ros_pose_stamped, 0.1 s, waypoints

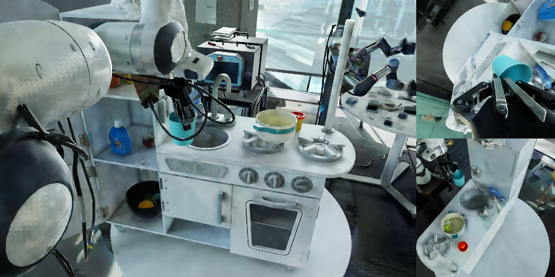R 517 15 116, 26 1 -97, 69 70 19, 5. Camera -126 -337 486, 80 36 -49, 41 -91 0
pose: {position: {x: 0.5174, y: 0.0149, z: 0.1161}, orientation: {x: 0.386, y: 0.913, z: 0.054, w: 0.119}}
gripper: {position: 0.0050}

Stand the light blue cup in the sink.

pose: {position: {x: 0.6108, y: 0.0020, z: 0.0961}, orientation: {x: 0.347, y: 0.930, z: 0.043, w: 0.113}}
gripper: {position: 0.0000}
